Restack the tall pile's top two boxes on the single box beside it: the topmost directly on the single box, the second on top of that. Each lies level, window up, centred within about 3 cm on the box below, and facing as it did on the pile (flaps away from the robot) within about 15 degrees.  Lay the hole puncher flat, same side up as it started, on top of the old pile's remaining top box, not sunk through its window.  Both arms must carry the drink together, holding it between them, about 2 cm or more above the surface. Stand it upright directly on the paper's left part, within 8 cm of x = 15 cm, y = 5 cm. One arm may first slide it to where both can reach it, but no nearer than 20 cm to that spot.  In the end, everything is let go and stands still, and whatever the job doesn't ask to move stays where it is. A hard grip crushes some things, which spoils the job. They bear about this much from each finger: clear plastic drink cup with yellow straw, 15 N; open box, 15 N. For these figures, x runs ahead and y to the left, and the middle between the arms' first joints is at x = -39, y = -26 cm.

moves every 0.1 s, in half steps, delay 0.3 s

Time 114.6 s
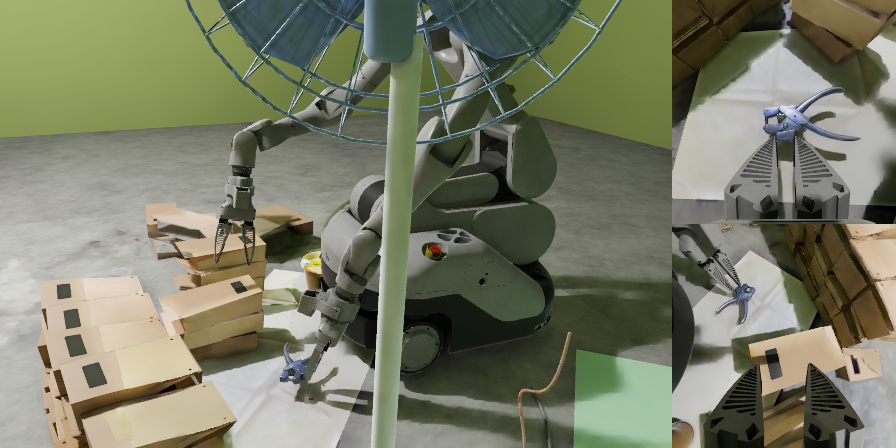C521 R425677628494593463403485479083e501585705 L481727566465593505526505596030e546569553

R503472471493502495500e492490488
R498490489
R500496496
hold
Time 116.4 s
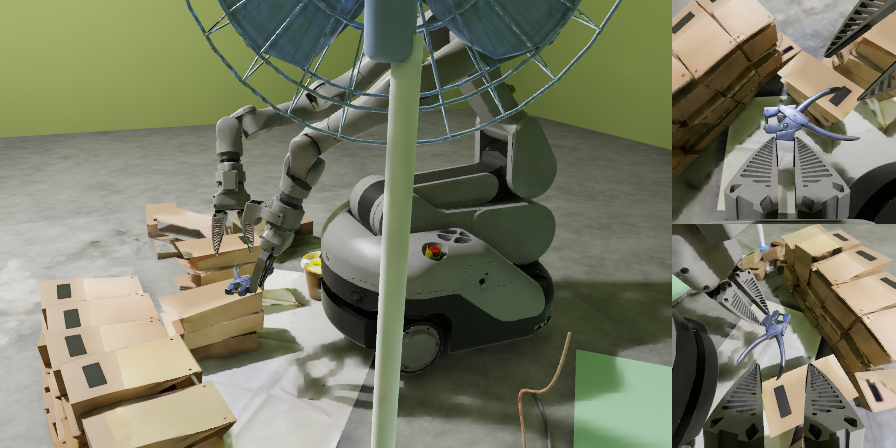C521 R429664613507587451401500485083e495579697 L447674581464593504526506596030e531535549

R502508494500500500478
R504516491498500499478
R506520490498498499491
R507516492
R507514492499498502491e496498505
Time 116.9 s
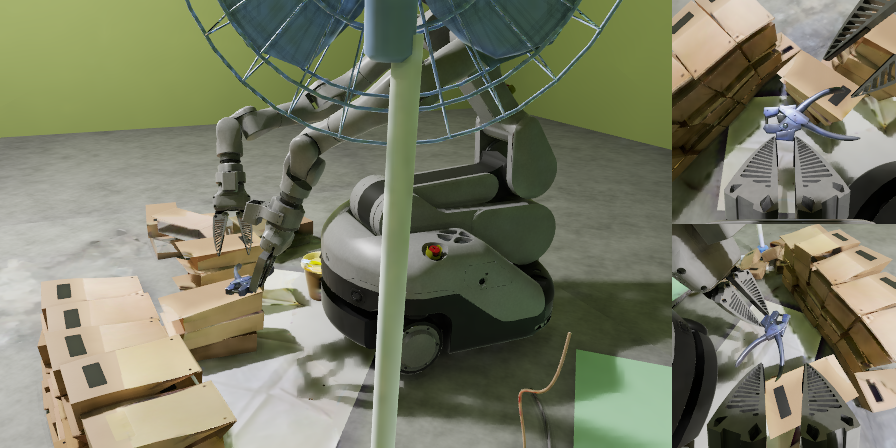C521 R429664612507587450401500485064e495579697 L447674581464593504527506596030e531535549

R505514491499500502491e495496507
R494508498501500503495
R494504500
R498504495500500500495
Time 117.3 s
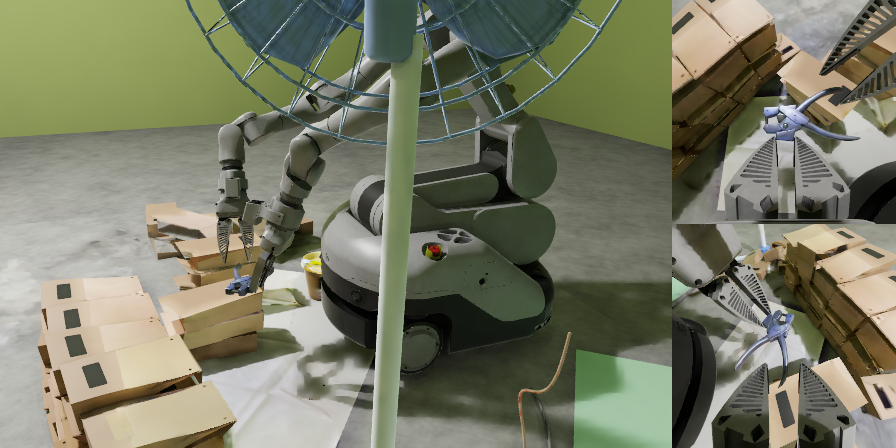C521 R431668610508586449401500484053e496580696 L447674581464593504527506596030e531535549

R498506493500500500495
R499506491
R499506491
R498504493
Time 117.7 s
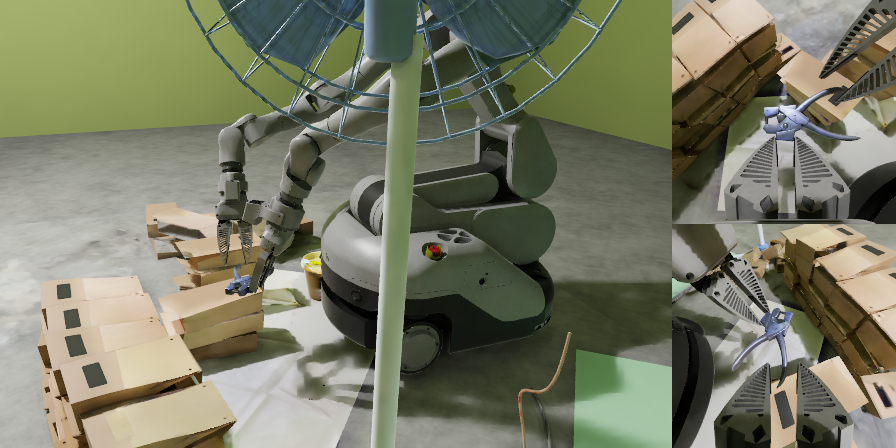C521 R430670610507586450401500485046e496579695 L447674581464593504527506596030e531535549

R498504495e492494503
R498504495e492494503
R489500500
R494502498
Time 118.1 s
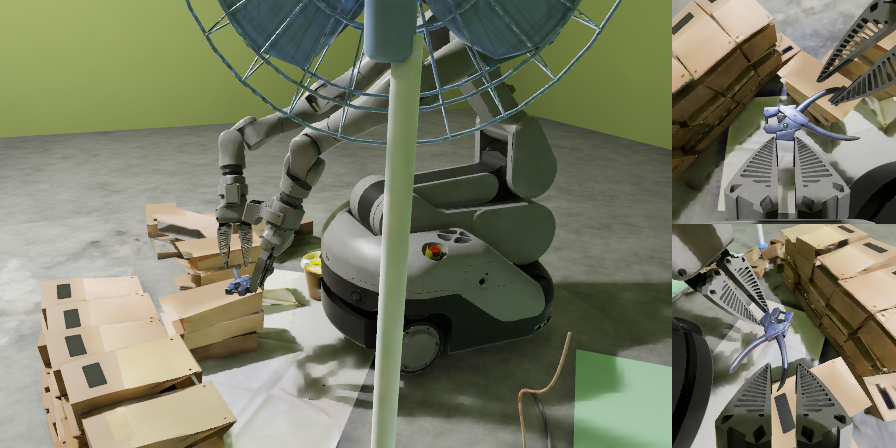C521 R431672608508586450401500485045e496579694 L447674581464593504527506596030e531535549

R498502495
R498502493499498502495
R498504493499498502495
R500506494
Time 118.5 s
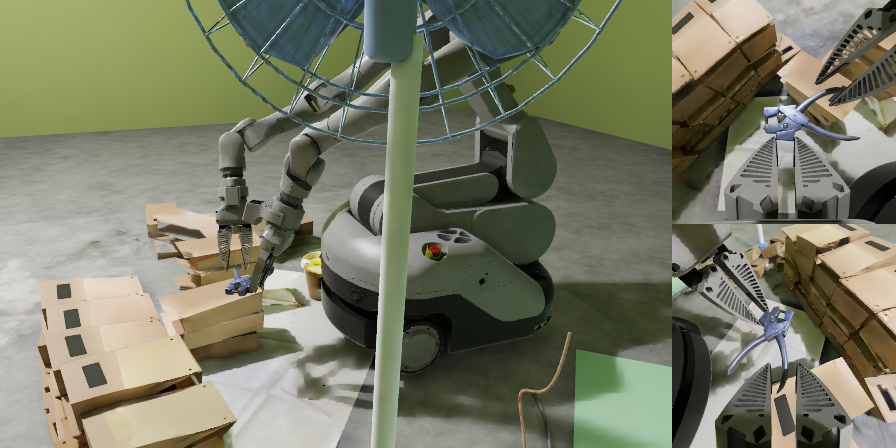C521 R431673608507586450401500485045e495578693 L447674581464593504527506596030e531535549

R498506493
R498502495
R497500497499498502461
R496498499501498503461
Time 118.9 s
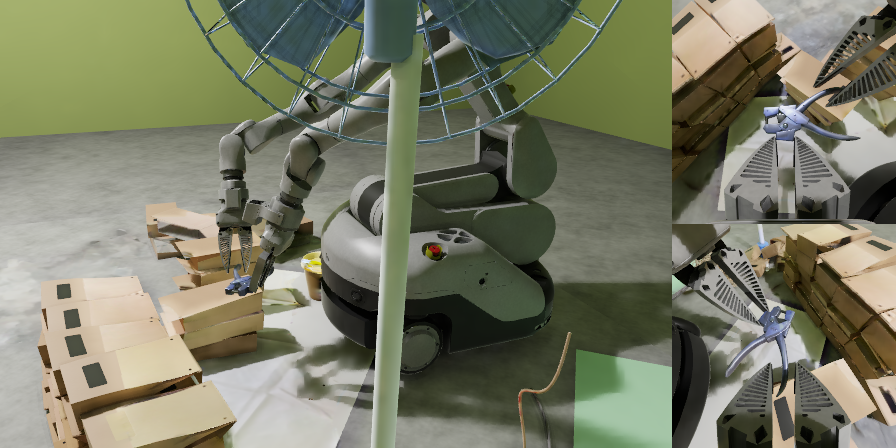C521 R431675607507586450401499485040e495578692 L447674581464593504527506596030e531535549

R497498501502500501481
R497498501502500501486
R497498501500500500486
R497498501500500500486
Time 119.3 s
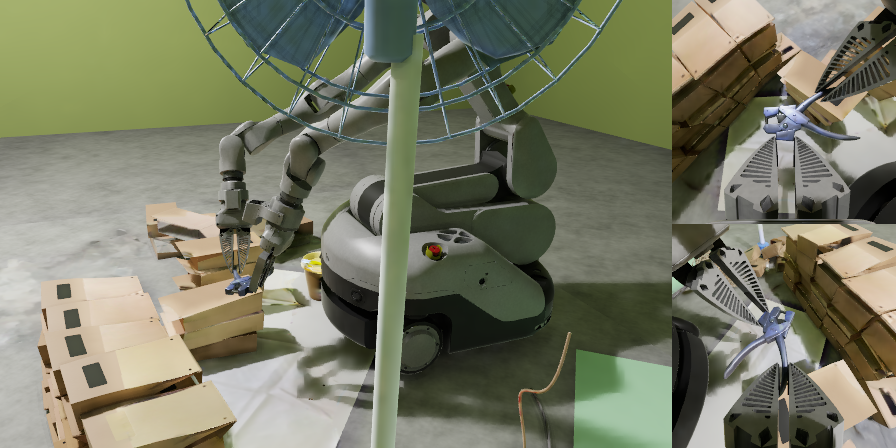C521 R431675606507586449401499484015e495578691 L447674581464593504527507596030e531535549

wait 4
L503500499500500500516
L503500499500500500516
L503500499500500500513
hold
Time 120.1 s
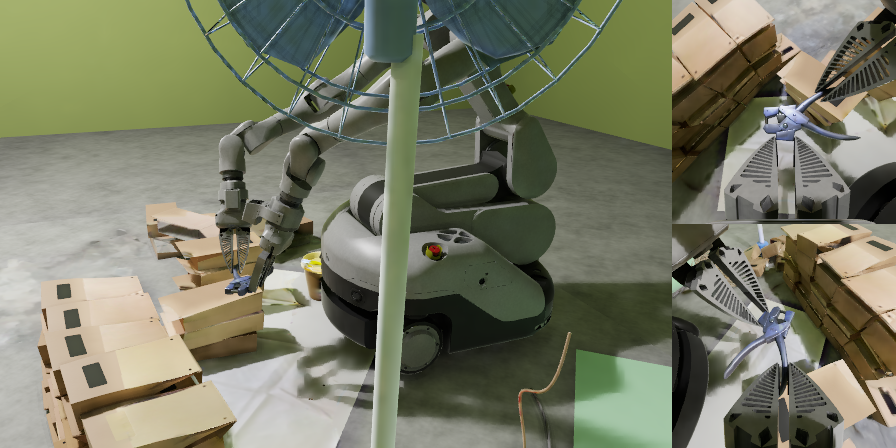C521 R430675607507586450401499485015e495578691 L447674581463593504527506596031e531535549

hold
hold
hold
L504488500
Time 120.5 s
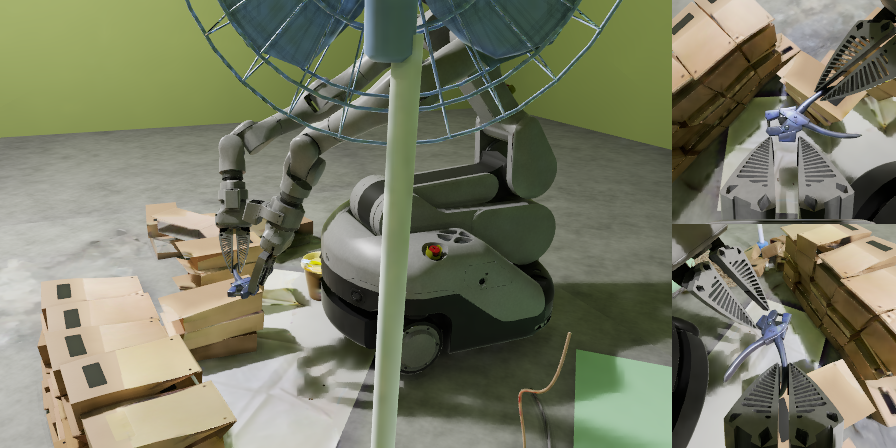C521 R430675607507586450401499485015e495578691 L447674581463593504527506596044e532535548

L507478498
L506482500
L506480500501500498506
L508474501503500499506
L504476501
L506476500500498500507
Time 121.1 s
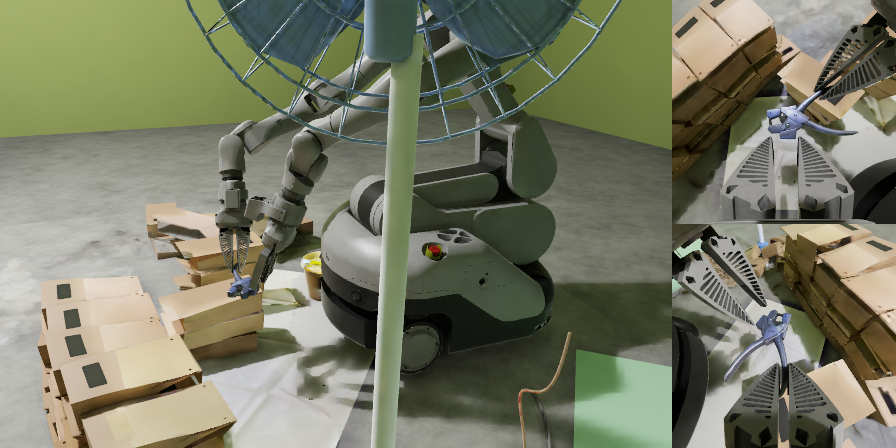C521 R430675607507586450401499485014e495578691 L449671581464593504527507596045e533533547

L508472501500498500507
L506476502
L506476500502500501508
L510472502502500501507
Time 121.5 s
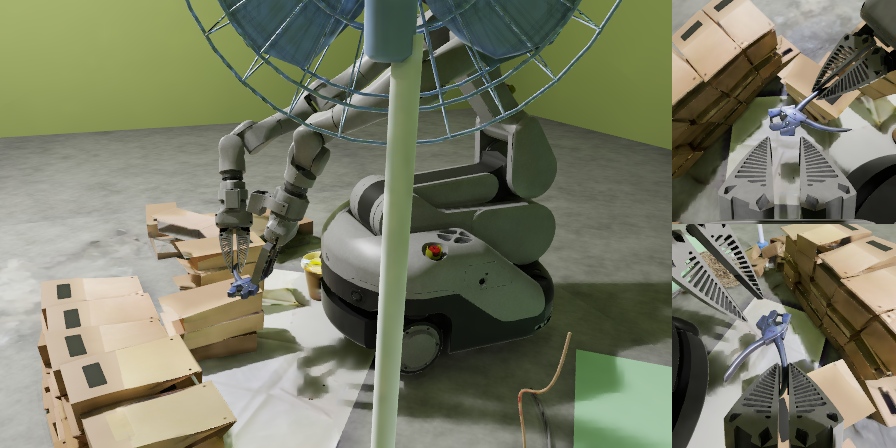C521 R430675607507586450401499485014e495578691 L450667581464593504527507596053e535531544

L509474499
L503484499
L499494502
L499496504
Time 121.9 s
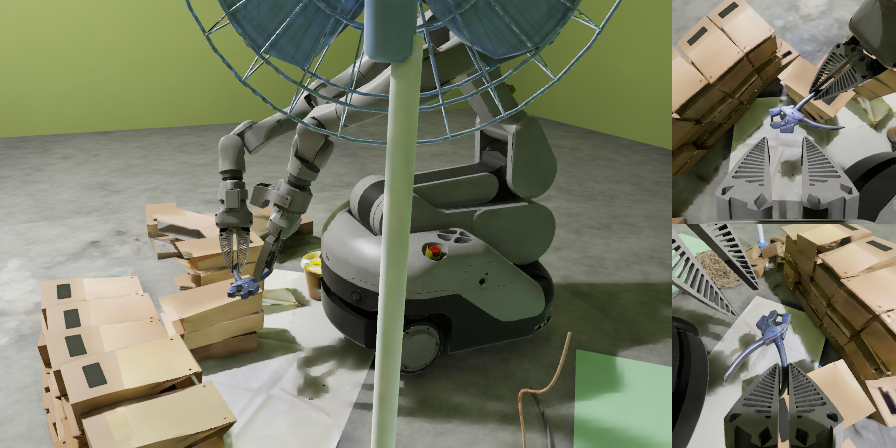C521 R430675607507586450401499485014e495578691 L452662581463593504527507596061e537528542

L500498504
L500498504
L500498504
hold
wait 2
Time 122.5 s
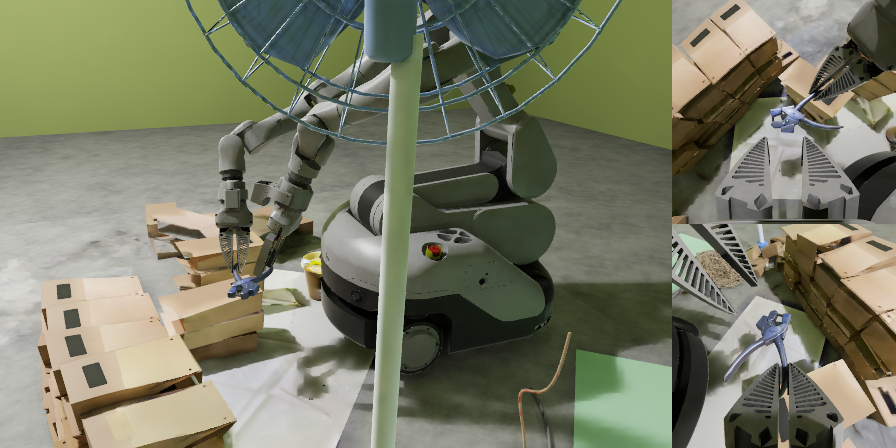C521 R430675607507586450401499485014e495578691 L452661580463593504527507596061e538527541

R496500505e499500504
R481502523499506502490e494500521
R460500549497512503490e491500546
R441502582499520504490e489498569
R432508611499524504490e488494587
R429508635499530502490e491488602
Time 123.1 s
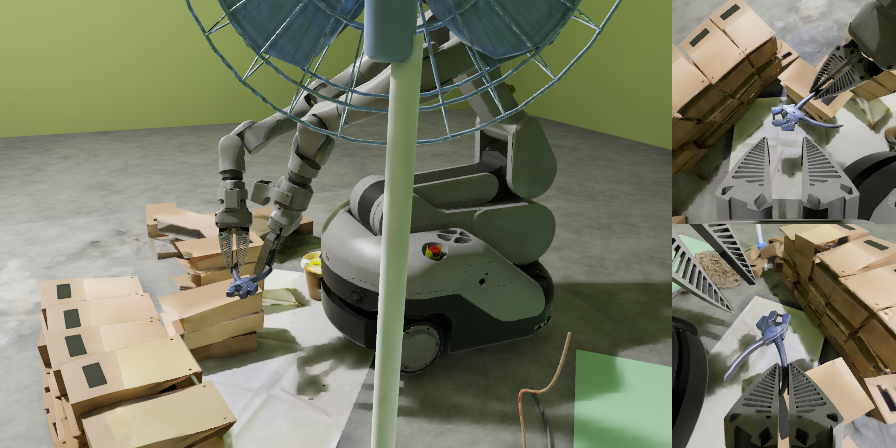C521 R428675609506586449401499487014e495578695 L452661581463593504527506596061e538527541

R425504657499534502490e495480614
R430500672501538503490e503472621
R437498688502542501490e512464625
R452498698503542499490e521458619
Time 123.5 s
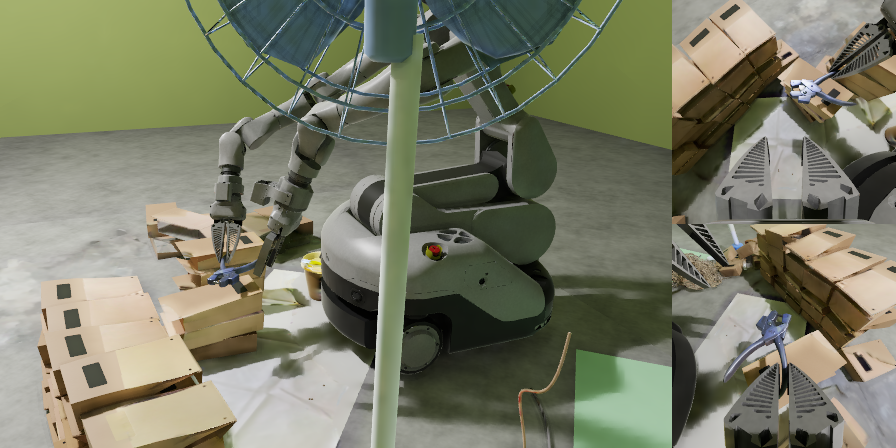C521 R417676630496584447400498505014e493576711 L452661581463593504527506596061e538527541

R463498702505544498490e526454611
R474494691505542498490e532452600
R488496675505538498490e534454586
R494494650505534498490e531458570
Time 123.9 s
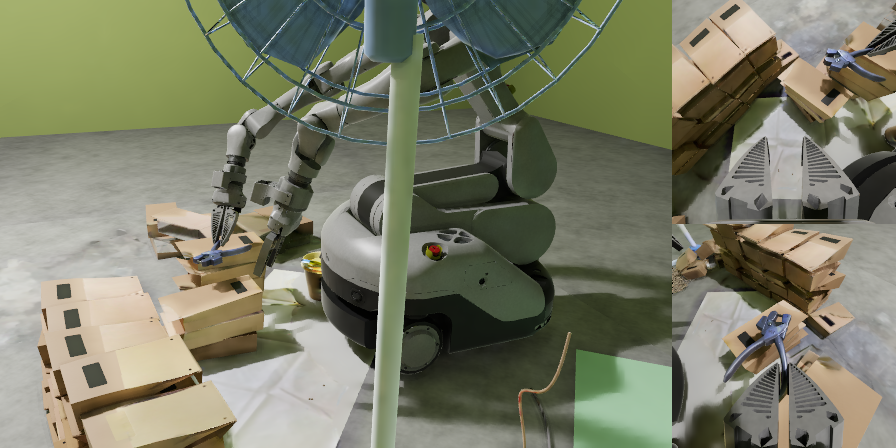C521 R407676665482584450406499533014e496570734 L452661581463593504527506596061e538527541

R498490613503526499490e526466551
R497490570502516501490e516478530
R497494531502506501490e508490514
R498498506
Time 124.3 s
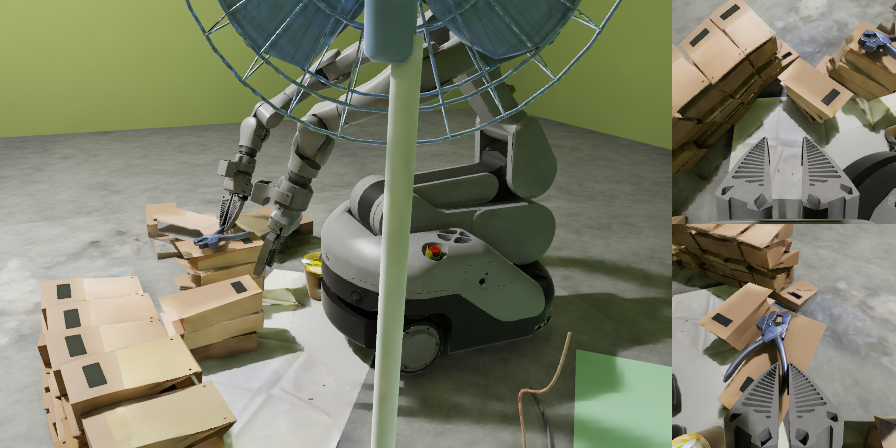C521 R406676696472586458417500556014e501562749 L452661581463593504527506596061e538527541

hold
hold
hold
hold
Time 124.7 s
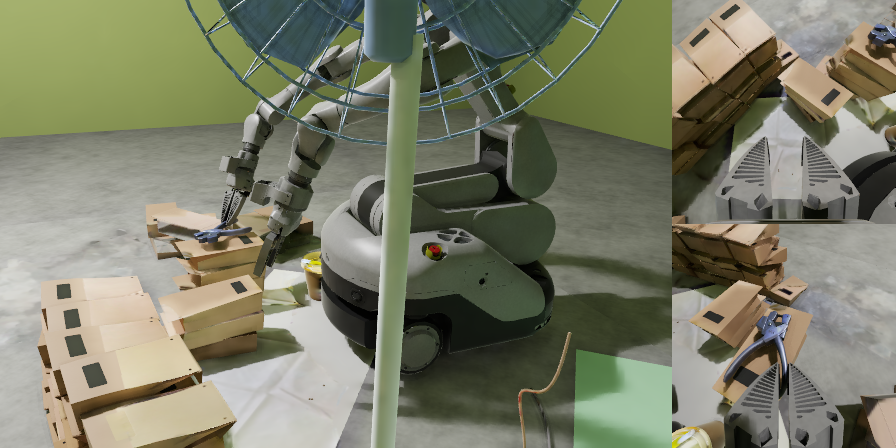C521 R405675703470587460420500560014e503560752 L452661581463593504527506596061e538527541

hold
R500512500
R502524501
R503530499
R504532500
R504524500
R505520498
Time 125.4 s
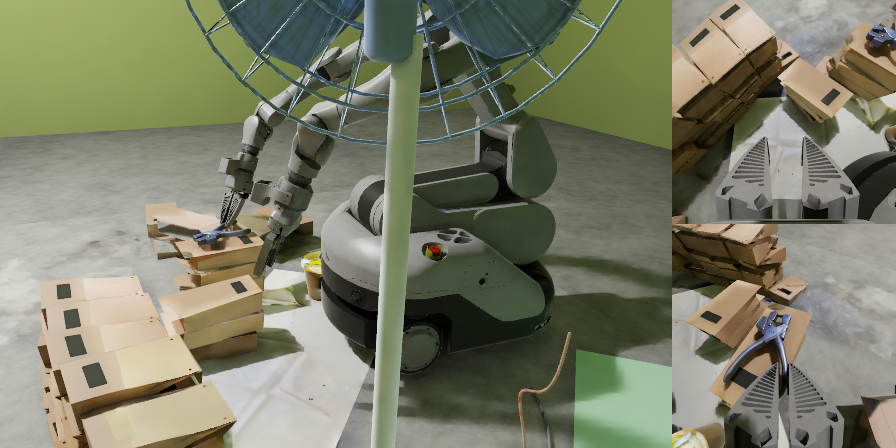C521 R404677702470586460420500560014e502561751 L452661581463593504527506596061e538527541

R506518500
R506518500
R507514503500500500518
R507510503500500500518
